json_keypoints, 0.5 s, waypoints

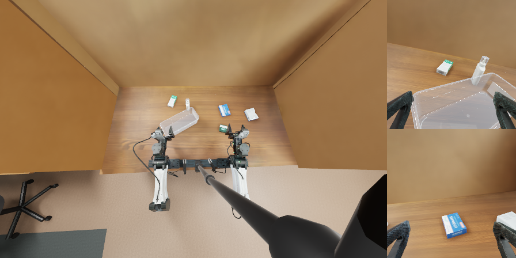R 242 -261 210, 100 -5 2, -5 -99 -9, 93. L 242 243 181, 99 -4 -9, -2 -97 22, 93. Camera -19 43 922, 32 -1 -95, -1 -100 0
{"right": {"points": [122.1, -254.5, 207.4, 244.8, -204.8, 215.3, 239.0, -317.1, 204.6]}, "left": {"points": [122.4, 247.6, 192.4, 240.8, 187.7, 193.9, 242.8, 297.8, 168.5]}}

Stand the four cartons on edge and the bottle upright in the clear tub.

{"right": {"points": [136.4, -218.3, 213.7, 252.0, -164.2, 202.8, 259.7, -252.8, 212.7]}, "left": {"points": [163.8, 254.3, 202.6, 278.5, 191.8, 189.6, 283.8, 296.1, 169.7]}}
